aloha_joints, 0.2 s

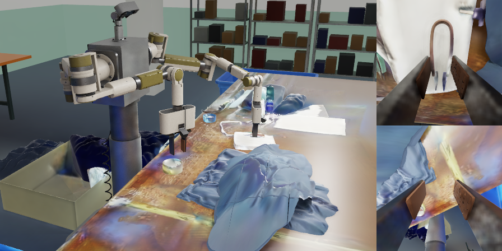R joints 5 42 -117 -85 -92 -78, 400 -302 243, 0 0 -100, -56 -83 0, 45. L joints 14 50 -75 -83 79 -50, 571 413 73, -1 -1 -100, 25 -97 1, 31. Camera 940 -1679 883, -32 88 -34, 94 34 0
[0.241, 0.874, -1.303, -1.447, 1.377, -0.867, 0.37, 0.088, 0.731, -2.037, -1.488, -1.607, -1.356, 0.54]

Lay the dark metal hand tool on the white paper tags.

[0.264, 0.884, -1.289, -1.429, 1.361, -0.867, 0.00, 0.088, 0.731, -2.037, -1.488, -1.607, -1.356, 0.52]
